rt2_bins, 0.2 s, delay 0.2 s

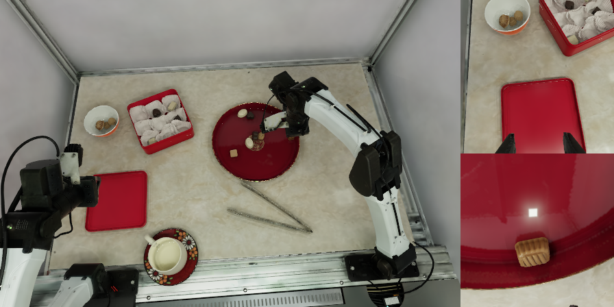R 434 -199 79, 15 -16 -98, 99 5 14, 41. L 246 386 207, 62 -3 -79, -6 -100 0, 37. Camera -10 37 927, 40 -2 -92, -6 -100 0

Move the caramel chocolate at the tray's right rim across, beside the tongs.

0 130 129 116 128 128 128 135 128 128 128 128 128 128 153
